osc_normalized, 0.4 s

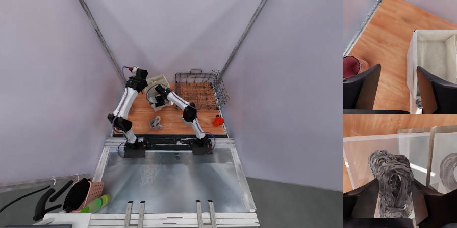R 395 92 116, 8 54 -84, 87 37 33, 49. L 445 233 327, 78 37 -51, 42 -91 0, 60. Camera -164 3 936, 47 -4 -88, -4 -100 2

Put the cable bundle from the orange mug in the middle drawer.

[0.001, -0.001, 0.000, 0.004, -0.008, 0.003, -0.46, 0.000, 0.000, 0.000, 0.000, 0.000, 0.000, -0.38]
